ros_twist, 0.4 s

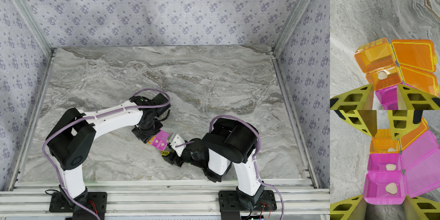R 206 -14 11, 45 79 -42, 87 -50 0, 38. L 242 51 50, 7 -4 -100, 65 -75 7, 21. Camera -164 -15 963, 50 0 -87, -1 -100 -1

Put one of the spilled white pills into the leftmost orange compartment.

right_twist: {linear: {x: 0.000, y: 0.000, z: 0.000}, angular: {x: 0.00, y: 0.00, z: 0.00}}
right_gripper: {position: 0.000}
left_twist: {linear: {x: 0.177, y: 0.039, z: 0.059}, angular: {x: 0.01, y: 0.03, z: 0.08}}
left_gripper: {position: 0.021}
